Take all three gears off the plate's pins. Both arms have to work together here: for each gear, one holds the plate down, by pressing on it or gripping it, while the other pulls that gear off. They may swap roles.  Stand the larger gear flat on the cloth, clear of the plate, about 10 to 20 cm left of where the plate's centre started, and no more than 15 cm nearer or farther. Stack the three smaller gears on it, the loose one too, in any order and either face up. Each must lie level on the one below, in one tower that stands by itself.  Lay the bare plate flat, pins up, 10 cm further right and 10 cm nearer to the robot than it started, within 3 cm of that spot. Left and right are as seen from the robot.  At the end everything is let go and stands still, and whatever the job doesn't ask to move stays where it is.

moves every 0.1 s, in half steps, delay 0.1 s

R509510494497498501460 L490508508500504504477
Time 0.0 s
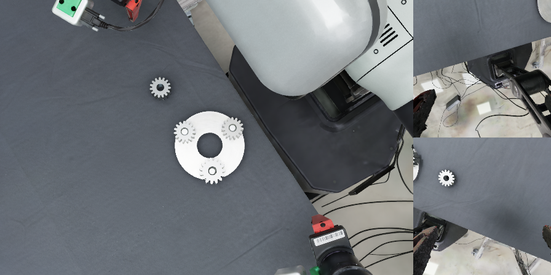C582 R458691334492599488416500554092 L542698238501596527469475592092

R516520489496494500460 L479516515499508509478
R540544473487482501460 L460536536499520521487
R559564459480474502460 L444550552497532534500
R579580458477464499460 L443554561497540538500
R584584456472458499468 L444552559498542541500
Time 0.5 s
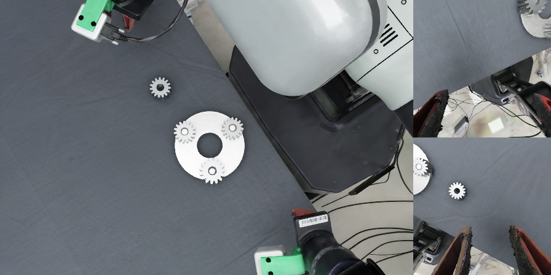C582 R463698326488596474410501543023 L532706244485596525488474596070

R590586462472454496485 L448550557498544544500
R590586470472456496500 L451548554498542544500
R592590471473460495500 L454548554498540541500
R595594470471460493500 L450550553498540541500
R592594471474464493500 L445556553498538541500
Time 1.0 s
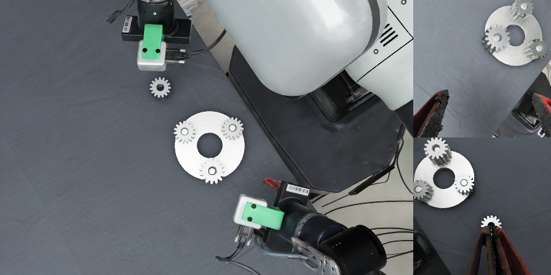C582 R479715311499582443400500502000 L518717256458585532534482592070

R589590476480470494500 L442558554498536541500
R573572478487478494500 L447552550499528532500
R567554476490484494500 L453546544498520522500
R545532481493492496500 L466532531500512512500
R534520488496496495500 L477522521501506506500
